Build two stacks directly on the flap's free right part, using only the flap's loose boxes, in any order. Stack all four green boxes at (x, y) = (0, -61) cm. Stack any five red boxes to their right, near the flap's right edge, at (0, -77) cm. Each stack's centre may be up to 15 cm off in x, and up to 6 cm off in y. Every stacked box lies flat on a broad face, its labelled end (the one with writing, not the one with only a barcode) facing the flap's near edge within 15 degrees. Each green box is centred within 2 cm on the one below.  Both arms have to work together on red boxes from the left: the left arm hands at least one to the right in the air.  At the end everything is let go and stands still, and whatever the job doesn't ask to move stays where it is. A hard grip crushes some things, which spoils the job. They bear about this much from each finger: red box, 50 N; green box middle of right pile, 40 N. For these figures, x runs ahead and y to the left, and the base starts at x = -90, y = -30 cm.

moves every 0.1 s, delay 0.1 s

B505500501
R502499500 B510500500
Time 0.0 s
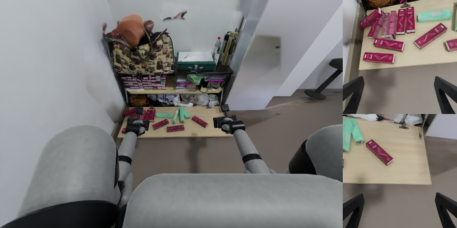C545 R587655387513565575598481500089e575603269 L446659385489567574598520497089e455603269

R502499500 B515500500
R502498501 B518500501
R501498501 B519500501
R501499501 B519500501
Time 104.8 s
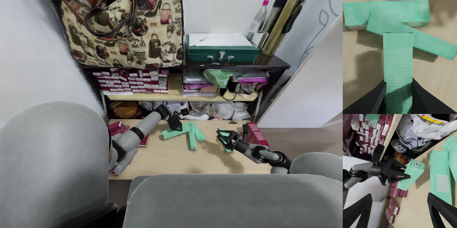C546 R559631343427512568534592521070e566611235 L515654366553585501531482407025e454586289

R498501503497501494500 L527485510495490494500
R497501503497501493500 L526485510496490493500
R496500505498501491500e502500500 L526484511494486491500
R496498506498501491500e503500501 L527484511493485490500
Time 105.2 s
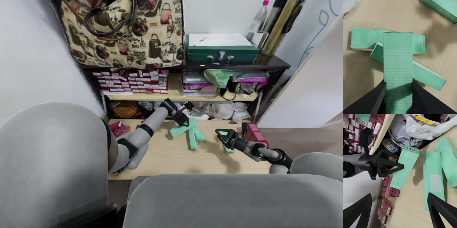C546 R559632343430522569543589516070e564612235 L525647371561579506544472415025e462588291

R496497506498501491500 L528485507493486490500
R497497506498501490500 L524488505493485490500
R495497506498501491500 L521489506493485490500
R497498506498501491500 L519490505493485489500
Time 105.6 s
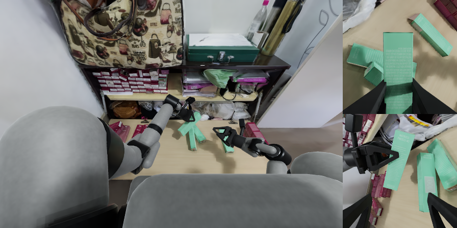C546 R557631346436533569556582513070e564612237 L535642375569571514559456432025e473591290

R497498506497501491500e503500504 L518490504493486489500
R497498506497501490500e505500504 L516491503493486490500
R496496506498501491500 L515492503493486490500
R499497504499501494500 L511493502496491493500
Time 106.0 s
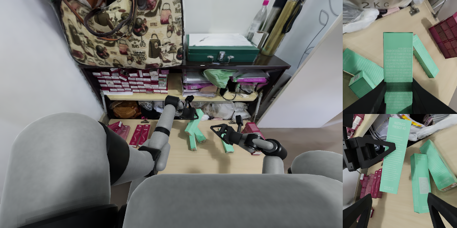C546 R555630348441542569564576509070e563612238 L539639377574564522564444448025e482594288

R499498503499500494500 L509495501496491493500
R498500503498501492500e506500502 L507495502495489492500
R498498504499501494500e508499502 L507495501496492494500
R499497505499500494500 L509495500495491493500
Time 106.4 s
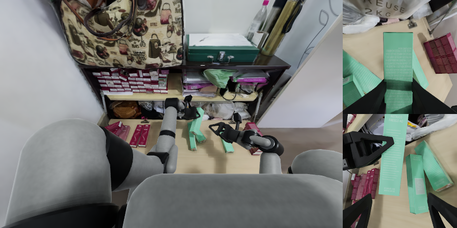C546 R554630349445548568570571506070e563612240 L542638378575559529566435461025e490595285

R500498505498501492500 L507494502494486491500
R497496505499501492500 L509493503494485490500
R498497505499501492500 L510495500494487490500
R500500503499501495500 L505496501497493493500e508501495
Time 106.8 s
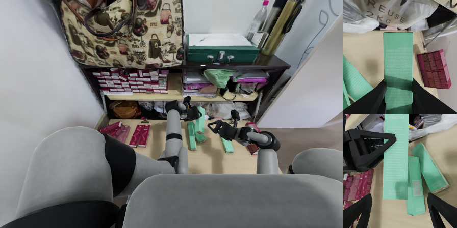C546 R553629350450554568576564504070e564612241 L544636379575554539564426478025e498596281

R500499502 L503497501499498497500e498502499
L500499501
L499501500
hold
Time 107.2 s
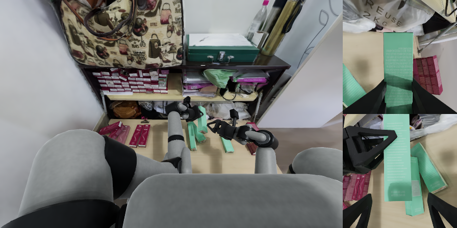C546 R553629351452556567578563504070e563612242 L546635379576551541561423483025e501596280

hold
hold
hold
hold
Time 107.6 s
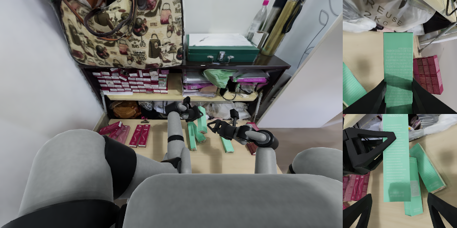C546 R553629351453556568578562503070e563612243 L545635379576551541561423483025e500596280

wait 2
R496503505500499499500
R492506510
R490510514
R491513515500499499500
R491513514
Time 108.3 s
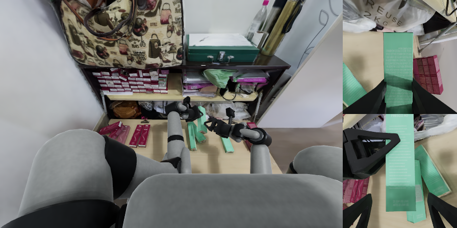C546 R549632356452556567579561504070e563612245 L545635379576551541561423483025e500596280

R492511514 Le492503501
R493510512 Le491504501
R492510510 L498503500
R494508509
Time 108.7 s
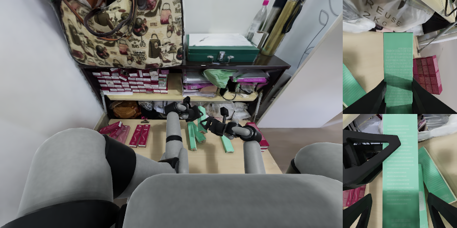C546 R546635360452557567579561505070e564611249 L545635379576551541561423483025e498596280

R494508507
R496506506e492501504
R496505505e492501504
R497503502500500501494
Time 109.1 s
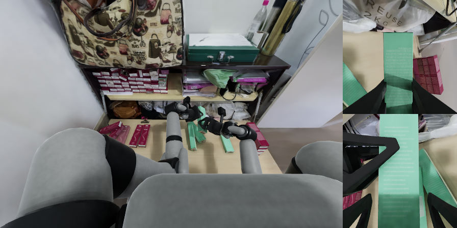C546 R544637363453557567580560505070e563611251 L545635379576551541561423483025e498596280

R499503500500500501494 Le493502501
R499502500500500501489 Le494502501
R499502499500500501489 L498501501
R499502499500500501489
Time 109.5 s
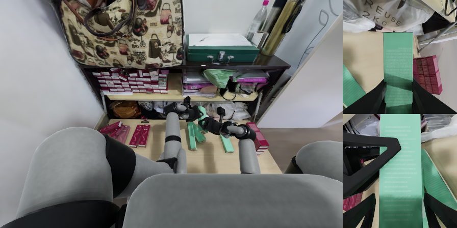C546 R544638363453557567580560505057e562611251 L546635379576551541561423483025e497597280

R499503499500500501489
R499502500500499501489
R498501499500499501489
R499502499499500500494
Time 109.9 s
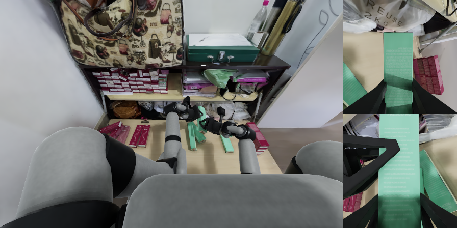C546 R544638364453557568580560505047e562611251 L545635379575551541562423483025e497597280

R500501499500500500494
R500501499500500500494 L500500499500500499527
R500501500500500500505 L500499499500500499527
R506504500500500499500 L494497496500500500517
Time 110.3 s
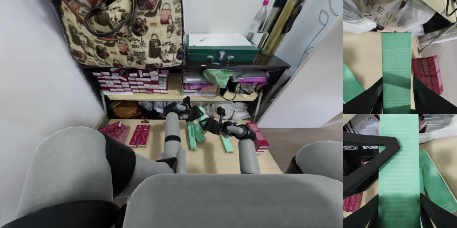C546 R544638364453557568580560505047e563611251 L545635379576551541561423483048e496597280

R511508500 L489494494
R517513497498500494500 L480491489500500502500
R523515495496500489500 L474493483498500503500
R527517492496500486500 L474503484497499509500
